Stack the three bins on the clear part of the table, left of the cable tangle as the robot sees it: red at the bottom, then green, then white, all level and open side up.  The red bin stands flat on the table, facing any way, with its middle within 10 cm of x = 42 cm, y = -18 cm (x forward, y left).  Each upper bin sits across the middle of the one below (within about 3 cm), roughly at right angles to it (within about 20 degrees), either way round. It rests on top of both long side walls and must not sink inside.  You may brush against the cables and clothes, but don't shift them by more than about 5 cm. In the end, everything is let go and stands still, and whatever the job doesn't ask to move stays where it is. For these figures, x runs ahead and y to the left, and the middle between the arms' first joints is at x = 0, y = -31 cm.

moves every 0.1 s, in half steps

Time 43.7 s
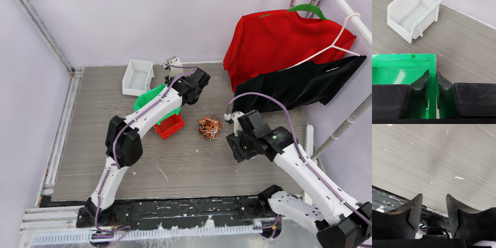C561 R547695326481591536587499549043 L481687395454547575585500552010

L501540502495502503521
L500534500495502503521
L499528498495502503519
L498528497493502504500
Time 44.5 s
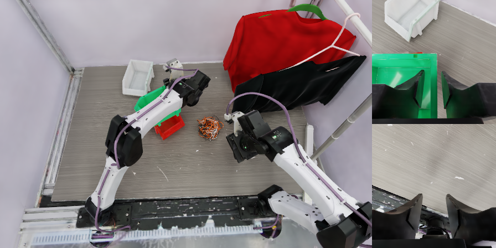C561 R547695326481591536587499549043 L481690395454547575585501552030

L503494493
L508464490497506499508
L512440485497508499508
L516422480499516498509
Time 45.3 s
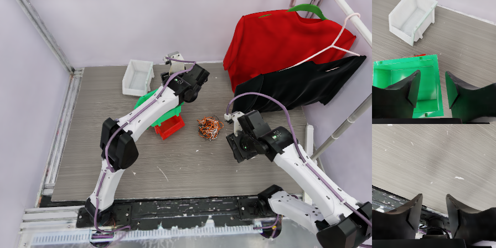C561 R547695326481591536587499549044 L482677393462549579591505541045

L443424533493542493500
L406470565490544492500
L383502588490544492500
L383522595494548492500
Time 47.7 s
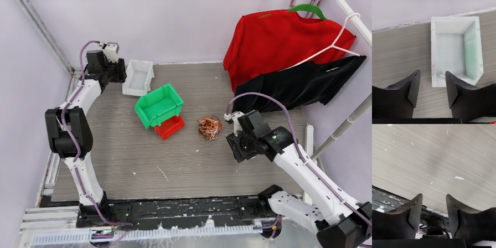C561 R547695326481591536587499549044 L423694424516555582598498482045

L498488504
L499492503
hold
hold
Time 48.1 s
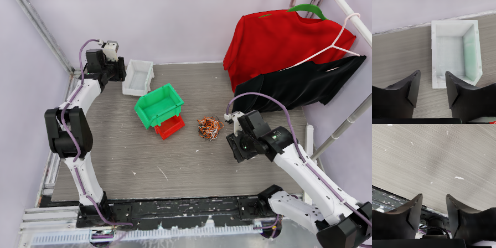C561 R547695326481591536587499549044 L422693424516554583598498482045

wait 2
L501510504
L501518509
L505542526
L507562539
L511574548
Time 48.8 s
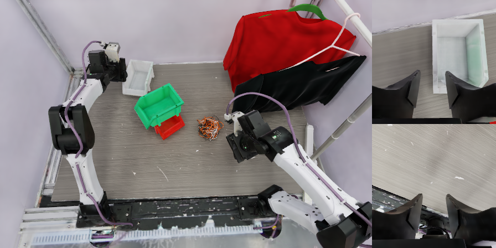C561 R547695326481591536587499549044 L422699428516555582598498482045

L513576549
L512556540
L510536537506498501500
L511514527507498500500
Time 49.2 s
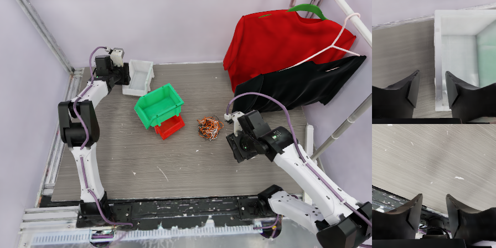C561 R547695326481591536587499549044 L422711433516556581598498483045

L513502523507498500500
L513498516506498498460
L514498510504500499460
L513500506503500501468
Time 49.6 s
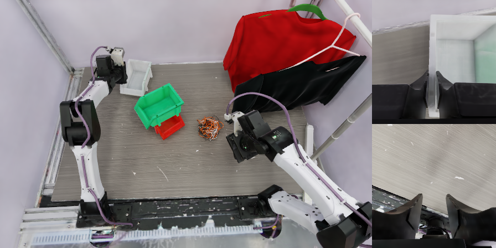C561 R547695326481591536587499549044 L422711435515555582598498483010

L511500502502498499492
L511500502502498499491
L512500504502500499491
L511490502
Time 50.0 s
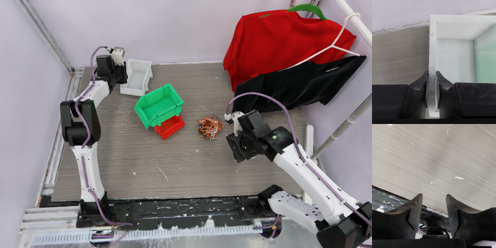C561 R547695326481591536587499549044 L423711435515554583598499483010

L508480502
L509448496501494497491
L508418490501490497491
L514376474499478496491
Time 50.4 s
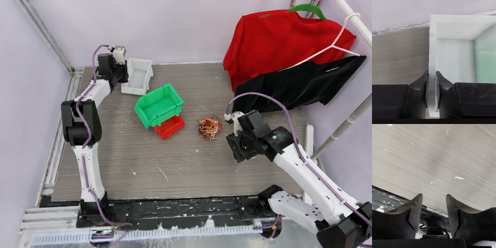C561 R547695326481591536587499549044 L424709435513556582599499485010

L520334458501470494491
L528296438504462492491
L533270427509458492491
L538282405509452492491
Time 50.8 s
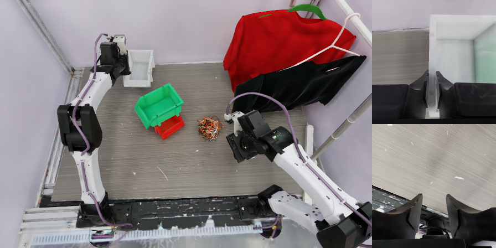C561 R547695326481591536587499549044 L431687429503555584600497498010

L537312389504450492491
L541362367498448494491
L544394353494448494491
L546422342492448498491
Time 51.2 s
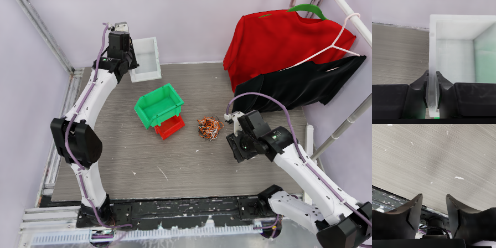C561 R547695326481591536587499549044 L443665414489553584599495516010

L548440334493448500491
L543460327493448504491
L538480323493450507491
L530502326492452510491
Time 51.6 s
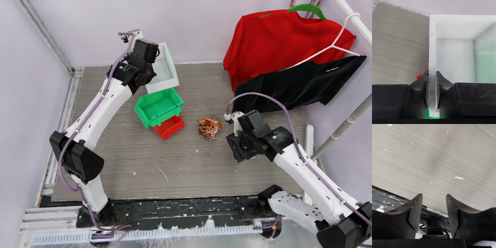C561 R547695326481591536587499549044 L459658392477554581595494531010

L521518330493452512491
L503524354497456514491
L490524374498460516491
L471514409500468514491
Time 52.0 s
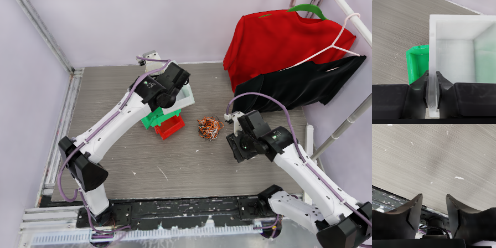C561 R547695326481591536587499549044 L471662371467556576591497542010

L458506434503472515491
L452500460503478515491
L453496473503482515491
L456496481501488516491
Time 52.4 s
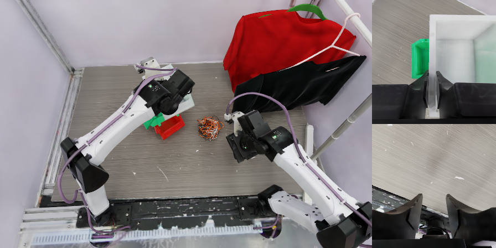C561 R547695326481591536587499549044 L469662367461556574587496549010

L460496483500490514491
L463496484498492516491
L463496484498492516491
L467496486498494516491
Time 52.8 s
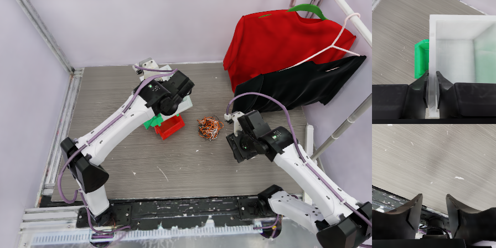C561 R547695326481591536587499549044 L467662366458555573586498551010

L473496489501496512491
L483496492500498507491
L489496495
L496490498
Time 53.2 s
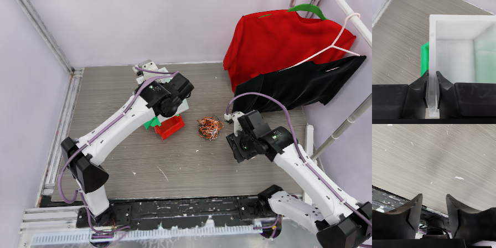C561 R547695326481591536587499549044 L464663365454553571585504552010

L500490500
L500494500
hold
hold
